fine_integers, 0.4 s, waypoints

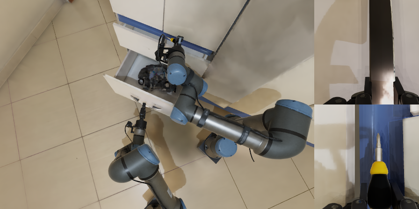R 593 -465 538, 54 -67 -51, 18 -50 85, 27. L 560 -159 178, 60 -80 0, 0 0 100, 23. Camera 293 -14 1269, 18 -19 -97, -71 -70 0
59266,-46545,53766,20768,5365,5073,2718,55985,-15851,17811,15127,5002,5020,2264

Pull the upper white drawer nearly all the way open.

59122,-46152,53571,20791,5389,5022,0,55991,-15847,17817,15138,4998,5027,13
